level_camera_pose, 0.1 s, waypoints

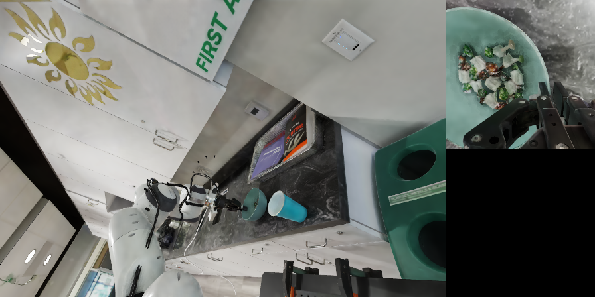R -665 480 895, 20 97 -12, -87 23 44, 14. Camera 737, -39 21 90, 47 88 0
R334620474520597488413523544014

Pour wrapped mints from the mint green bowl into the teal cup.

R334621474519598490413521544000
